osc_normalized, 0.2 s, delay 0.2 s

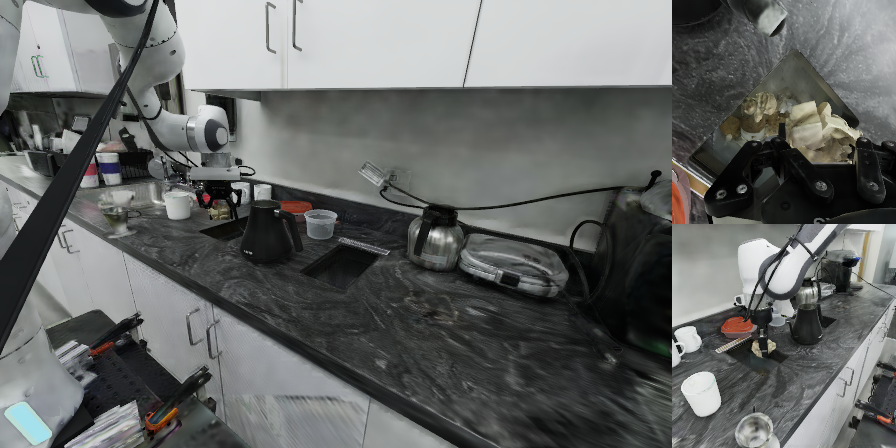R 530 257 55, -1 0 -100, -72 69 0, 60. Camera 12 -497 362, 81 47 -34, 52 -85 7

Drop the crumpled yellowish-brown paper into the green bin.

[0.000, 0.002, -0.001, 0.000, 0.000, 0.000, -0.36]
